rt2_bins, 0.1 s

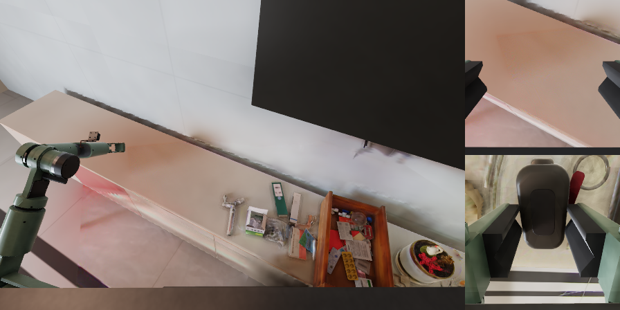R 141 -810 51, -13 -6 -99, -32 -94 10, 32. L 670 439 391, 72 -2 -69, 0 -100 2, 75. Base. Camera 103 0 1000, 66 -1 -75, 0 -100 1

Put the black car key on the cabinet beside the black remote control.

0 128 128 127 128 128 128 183 128 128 128 128 128 128 0 128 128 128
